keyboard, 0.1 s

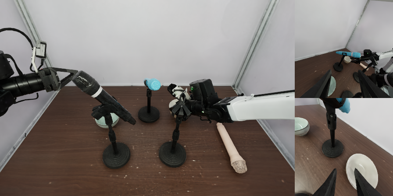R 123 463 505, -46 57 68, 72 -20 66, 42. L -247 260 447, 81 5 59, 56 -39 -73, 63. Camera 581, 0 63 77, 100 0 0

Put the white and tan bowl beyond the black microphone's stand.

R> f1 w1 x1
